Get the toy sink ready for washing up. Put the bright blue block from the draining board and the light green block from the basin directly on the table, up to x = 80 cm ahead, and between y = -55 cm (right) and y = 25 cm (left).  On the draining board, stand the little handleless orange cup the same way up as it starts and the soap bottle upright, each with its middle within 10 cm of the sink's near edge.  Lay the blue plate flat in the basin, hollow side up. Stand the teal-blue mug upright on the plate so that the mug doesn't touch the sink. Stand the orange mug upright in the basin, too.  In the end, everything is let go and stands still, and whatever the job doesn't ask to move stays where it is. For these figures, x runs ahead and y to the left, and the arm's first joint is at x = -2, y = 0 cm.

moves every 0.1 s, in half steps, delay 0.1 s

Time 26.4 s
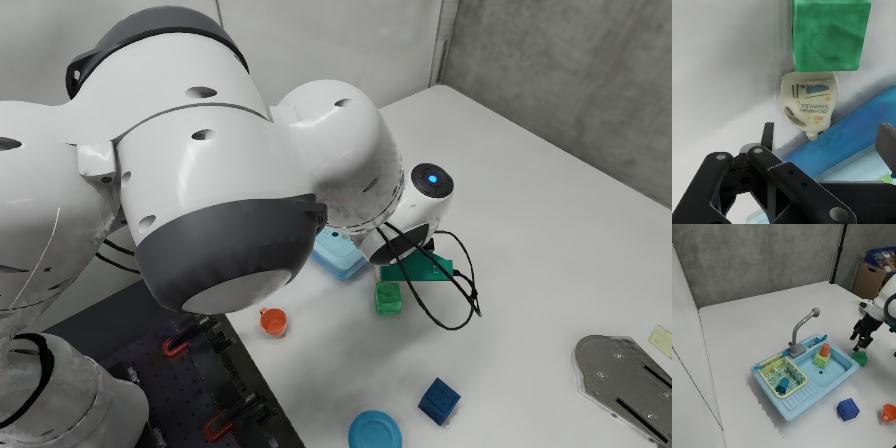C549 R535682379495596528400496496077e480542299

R506528512518482500500
R506526512515484499500
R507524510515486499500
R506524508512486498506
R506524508512486498506
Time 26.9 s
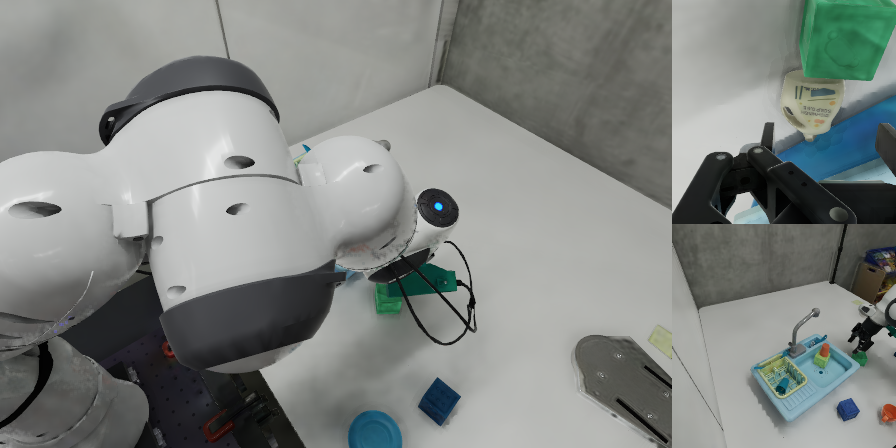C549 R536686380493593536401497487077e484549293

R506524508512486498505
R505518506510488497500
R505514504506490499500
R503510505504492498500
R503506505502494499500
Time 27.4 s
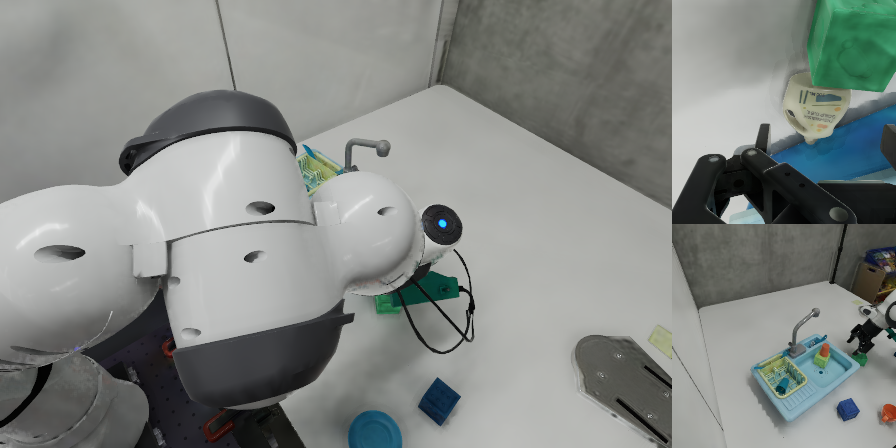C549 R537689380492591541401499483083e486553289

R500504504502494499500
R500504504502494499500
R501506502
R500506500
hold
